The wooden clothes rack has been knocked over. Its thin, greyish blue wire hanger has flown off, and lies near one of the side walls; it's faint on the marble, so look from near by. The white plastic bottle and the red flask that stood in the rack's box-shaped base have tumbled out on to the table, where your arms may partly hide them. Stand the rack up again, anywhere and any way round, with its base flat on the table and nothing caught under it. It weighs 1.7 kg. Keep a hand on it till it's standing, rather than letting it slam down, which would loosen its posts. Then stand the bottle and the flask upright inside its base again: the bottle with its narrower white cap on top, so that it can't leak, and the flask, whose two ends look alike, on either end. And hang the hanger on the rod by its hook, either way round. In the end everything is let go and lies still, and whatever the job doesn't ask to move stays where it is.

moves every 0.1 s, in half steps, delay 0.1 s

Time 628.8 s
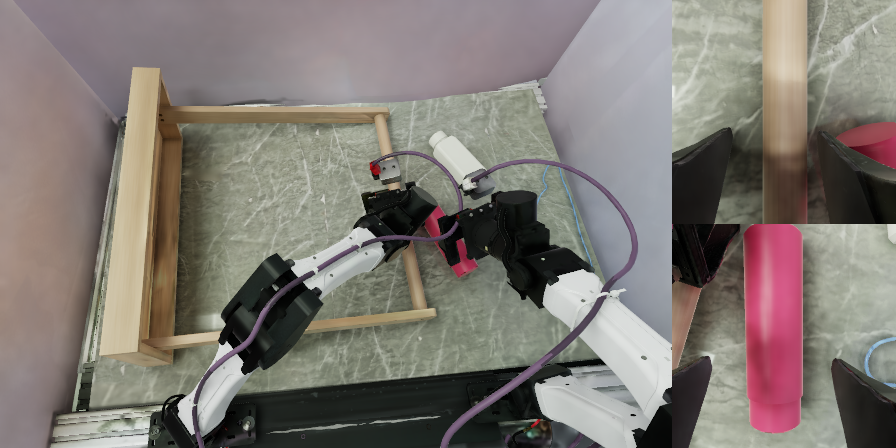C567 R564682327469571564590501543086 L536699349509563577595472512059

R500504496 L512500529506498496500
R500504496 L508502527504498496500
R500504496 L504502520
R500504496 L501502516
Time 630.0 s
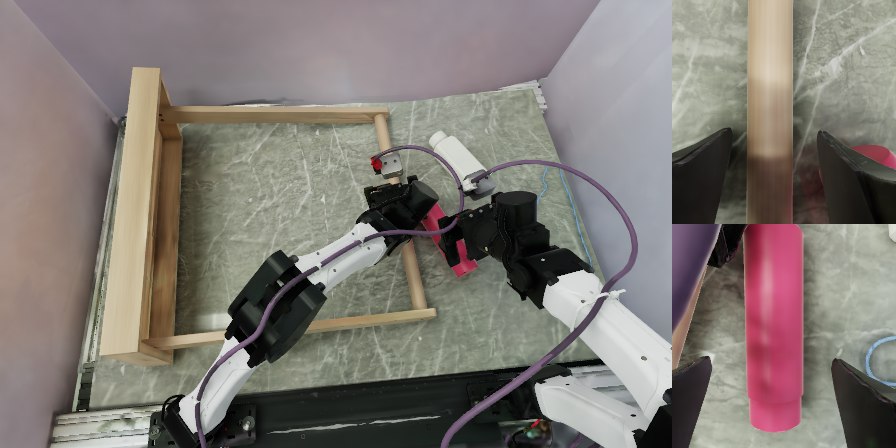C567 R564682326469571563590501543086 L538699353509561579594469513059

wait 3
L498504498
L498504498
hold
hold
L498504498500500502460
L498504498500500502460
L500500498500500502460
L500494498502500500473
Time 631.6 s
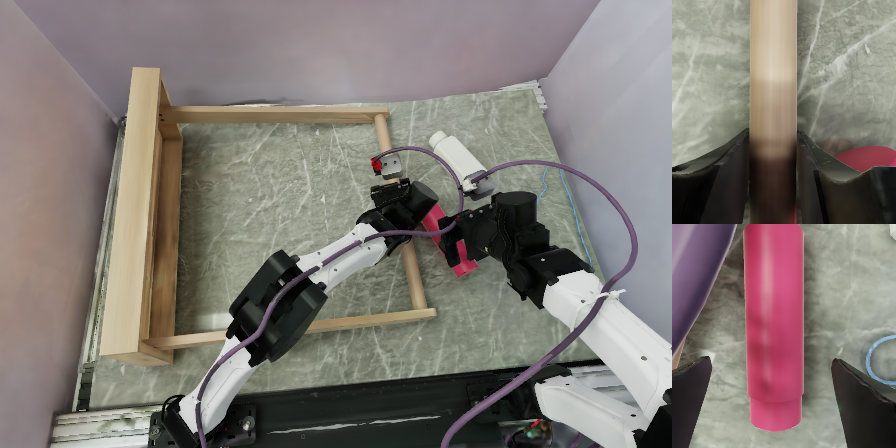C567 R564682326469571563590501543086 L538700353509561578594470513028

L494354496503502468490
L496356500504500470490
L497316508511498463490
L499334514513496467490
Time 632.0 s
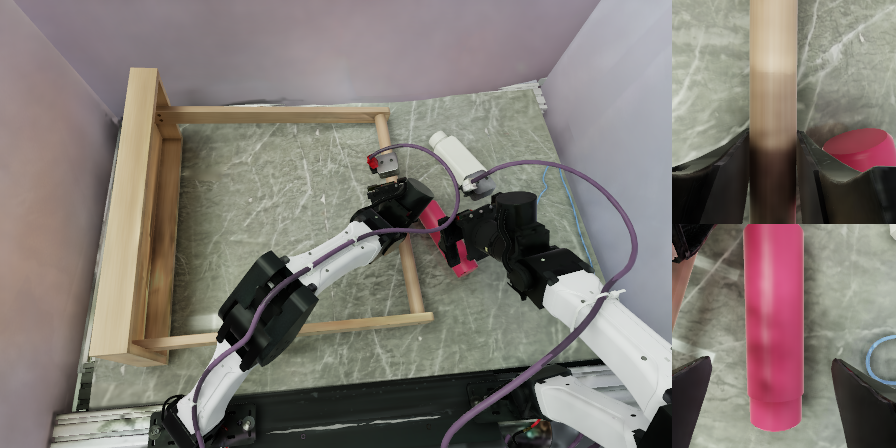C567 R564682326469571563590501543086 L537696350514564575594467511028

L501358514514494471490
L499336514517494467490
L501352514517494469490
L503356514516494471490
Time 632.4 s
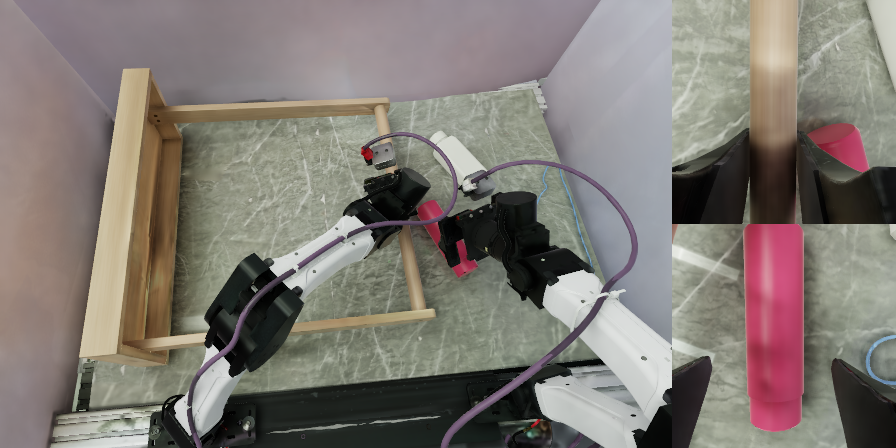C567 R564682326469571563590501543086 L536688350517564575592462512028

L499322512517494463490
L501336512519494467490
L503344512519494469490
L501314512519492461490
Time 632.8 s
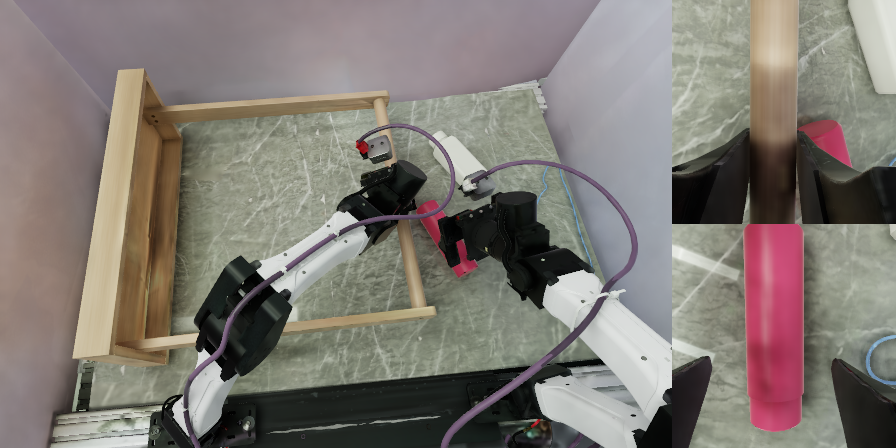C567 R564682326469571563590501543086 L535682350520564574590458512028

L505328512519492465490
L507336513519492467490
L509348515521492470490
L505314512521494462490
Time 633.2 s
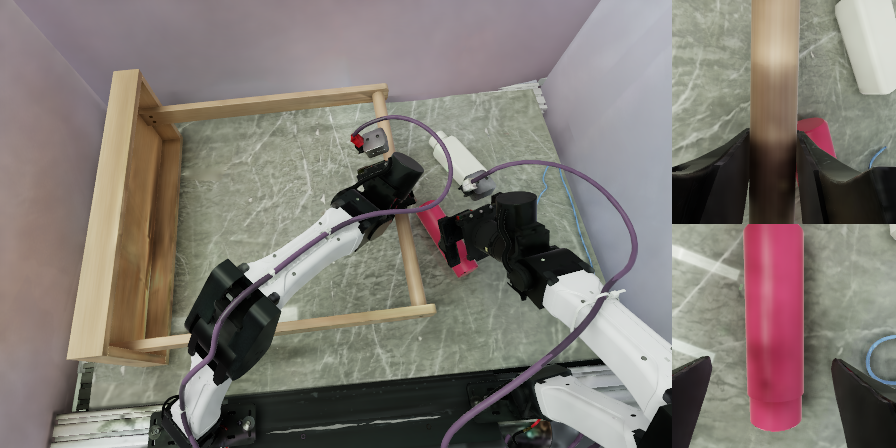C567 R564682326469571563590501543086 L534677350522563574588455513028

L507316513523494462490
L507318513523494462490
L509326513523492464490
L511338515523492466490
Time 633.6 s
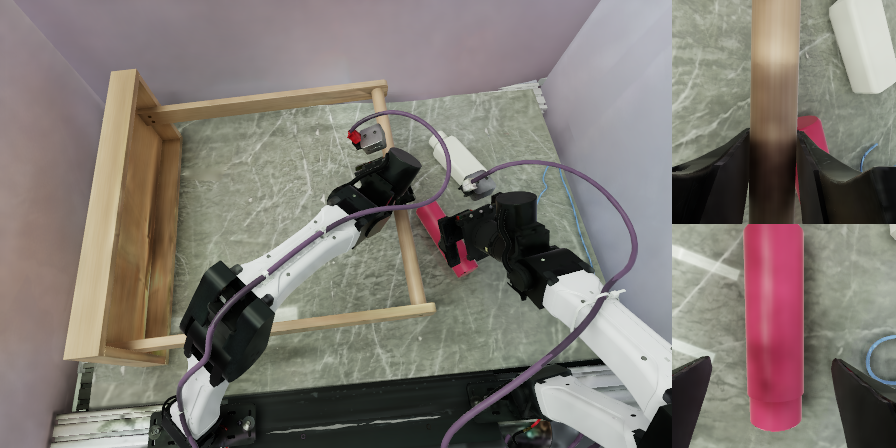C567 R564682326469571563590501543086 L533674350523563574587453513028

L513346515523492468490
L513348515525492468490
L513352513525494468490
L509320511525494460490
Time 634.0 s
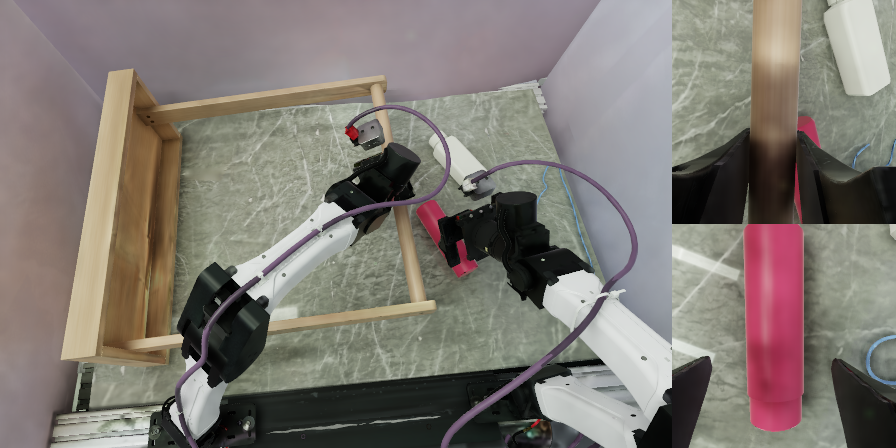C567 R564682326469571563590501543086 L533670351523563574586451514028

L511342513523496464490
L511332509521498460490
L514336503517502459490
L514336497514506455490
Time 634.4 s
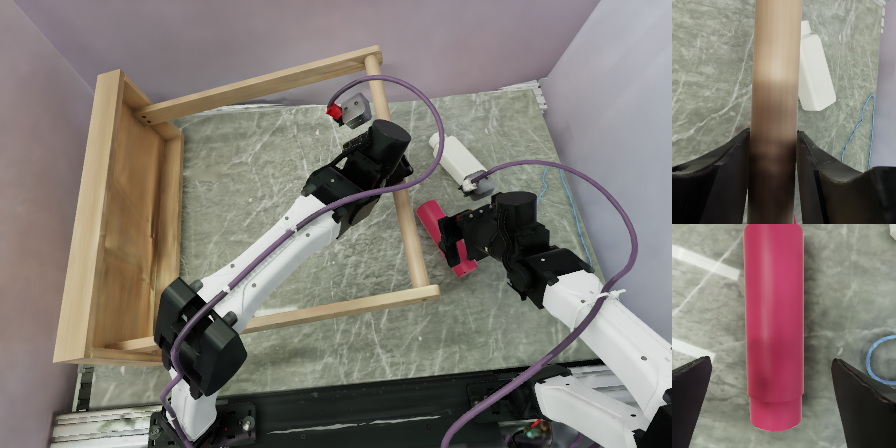C567 R564682326469571563590501543086 L530649353526554580579440515029

L515326493514508449490
L513320489515510441490
L515316485515512435490
L527360486512514445490
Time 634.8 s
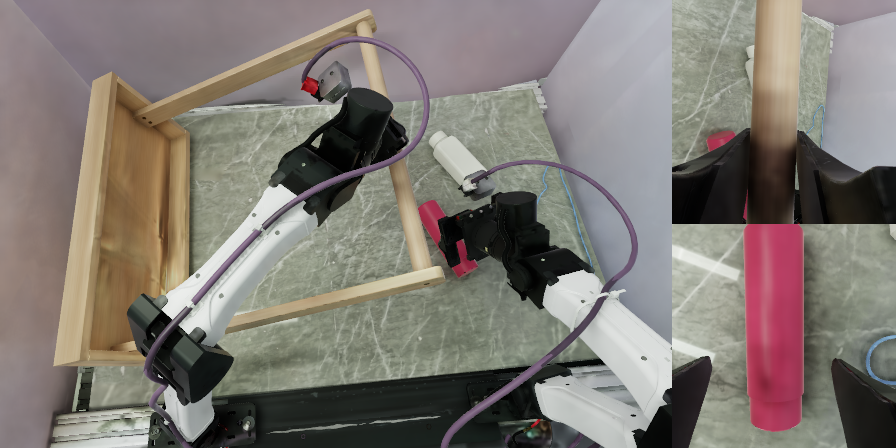C567 R564682326469571563590501543086 L525629354531546583568428515029

L535362487513514441490
L539360485513516437490
L539348483514518431490
L535328483516518423490
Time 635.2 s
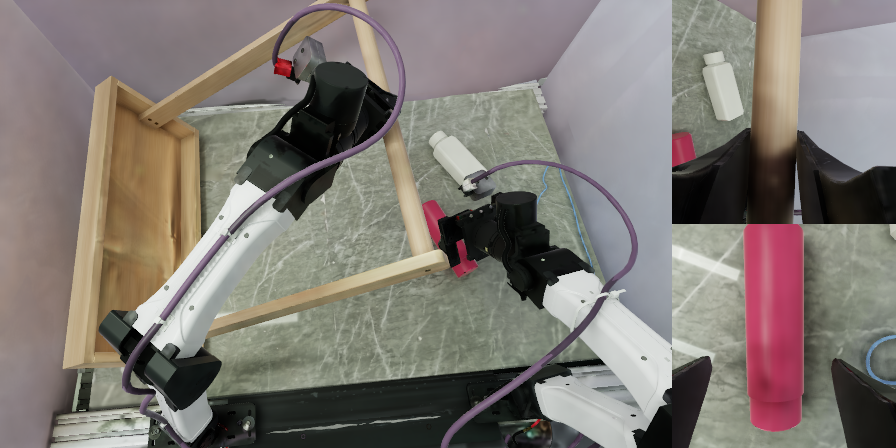C567 R564682326469571563590501543086 L523613354536537586553416514029

L538356481517518435490
L538354479517520433490
L538354479520520431490
L535350483522520428490
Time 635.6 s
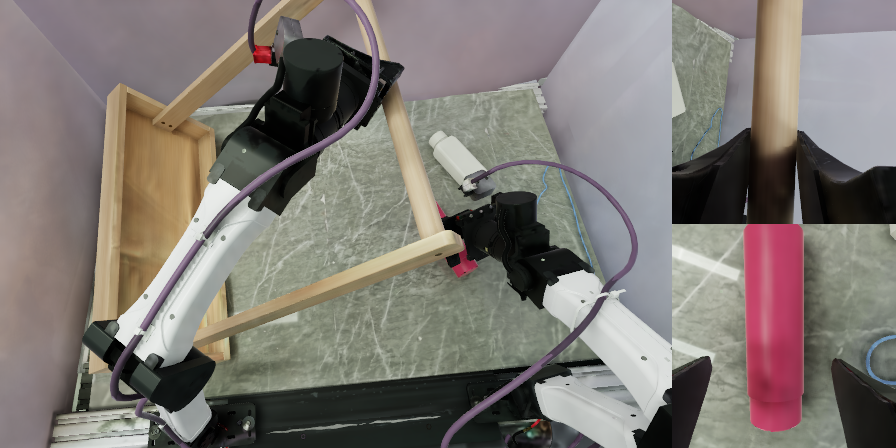C567 R564682326469571563590501543086 L521597354542525587533406511029

L533342485524518422490
L533346483524520422490
L532346478526520422490
L532356476526520426490
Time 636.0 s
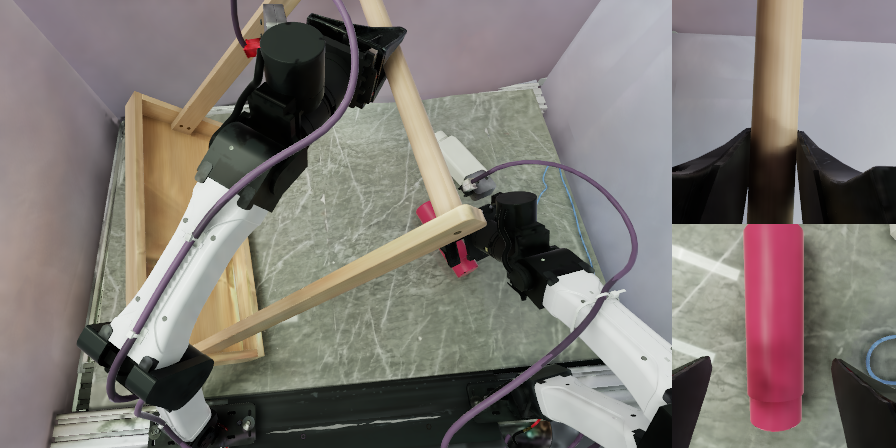C567 R564682326469571563590501543086 L521584355545510589508401507029

L532368474526520430490
L532388474525520436490
L532404476523520442490
L532424478522520448490
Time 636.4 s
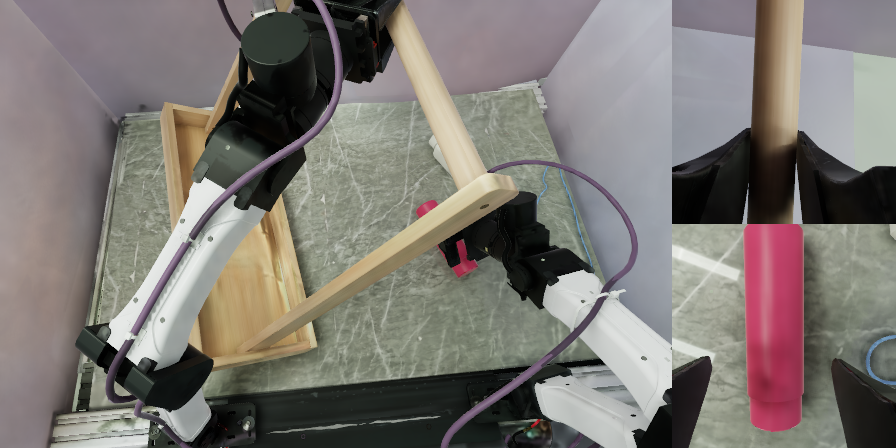C567 R564682326469571563590501543086 L520569355545491589481402500029

L536444479520520453490
L537460483519518459490
L541474483517518465490
L541486485514516475490
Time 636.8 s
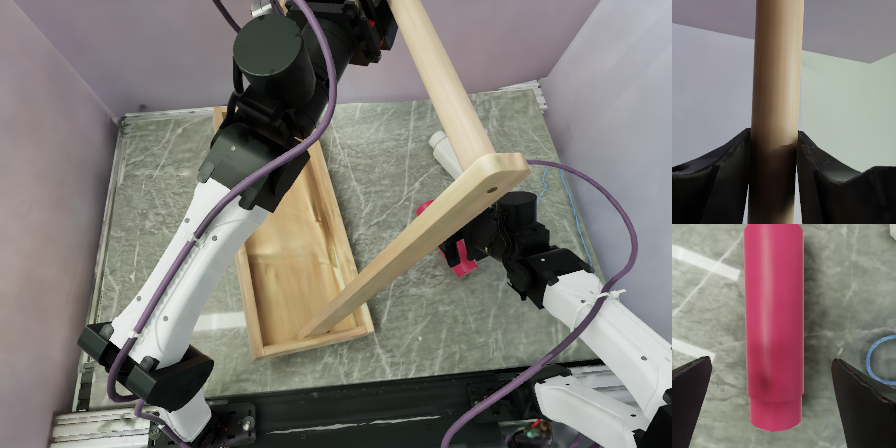C567 R564682326469571563590501543086 L519560354542477588461408494028

L539496487513516485490
L539498487513514491490
L537500489512512495490
L537500489514512497490
